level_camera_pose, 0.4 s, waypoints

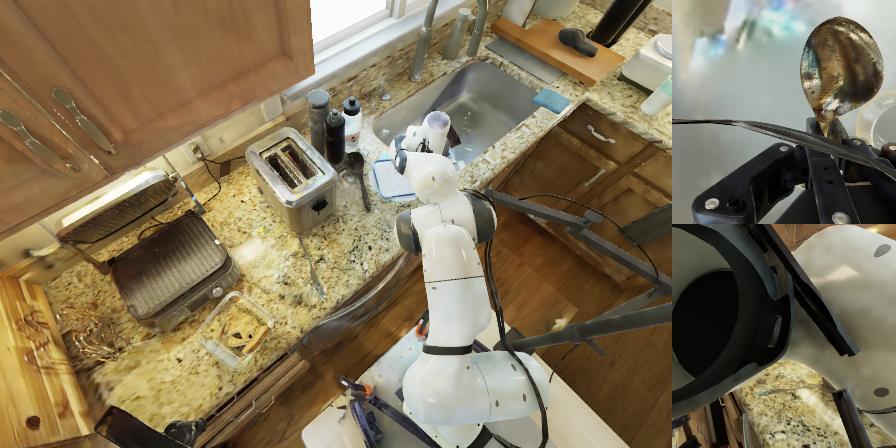R 362 1019 852, 12 92 37, 47 28 -84, 11. Camera 938, 0 89 46, 100 0 0
R591755463512592537547528416011

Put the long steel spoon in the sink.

R591762464513592536550525417000
